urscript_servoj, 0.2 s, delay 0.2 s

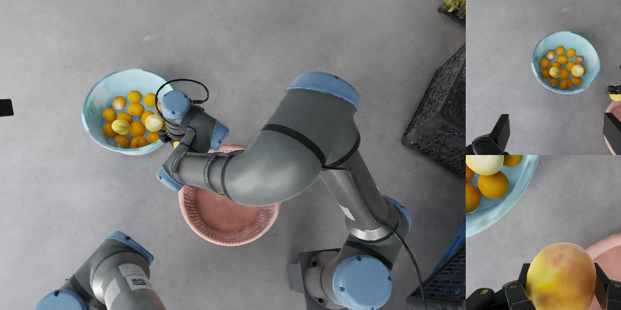R joints -39 -133 -104 -31 90 53, 488 76 246, 3 3 -100, -5 -100 -4, 58. L joints -46 -54 -110 -84 71 40, 377 380 777, 48 0 -88, -1 -100 -1, 88. Camera 71 -5 1323, 31 -8 -95, -11 -99 5
servoj([-0.6764, -2.3169, -1.8138, -0.5351, 1.5688, 0.9323]) # right
rq_move(87) # right
servoj([-0.8041, -0.9444, -1.9154, -1.4725, 1.2311, 0.7032]) # left
rq_move(0) # left

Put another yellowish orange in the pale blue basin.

servoj([-0.7291, -2.5569, -1.3520, -0.7171, 1.5588, 0.6385]) # right
rq_move(202) # right
